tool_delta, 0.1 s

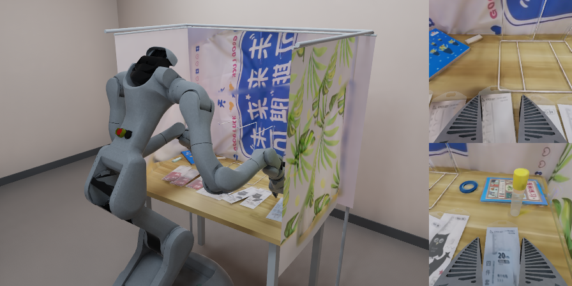R 345 878 1633, 30 77 56, 88 0 -47, 83. L -12 879 1950, 36 78 51, 82 0 -57, 80. Camera 915, 0 34 94, 100 0 0

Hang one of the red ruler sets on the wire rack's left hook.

R500500500500500500499 L485487491502501498501
